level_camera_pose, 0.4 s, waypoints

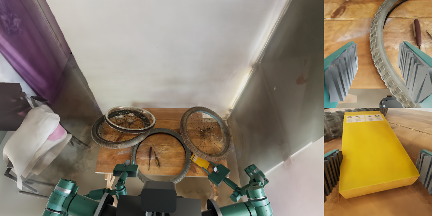R 367 1524 458, -64 32 70, 74 -1 67, 72. L -227 1371 434, 3 72 69, 100 0 -5, 40. Camera 1548, 0 83 55, 100 0 0
R592881364436532570574499567072 L443843359503572569600500495040

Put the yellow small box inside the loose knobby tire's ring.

R592881364436532570574499567031
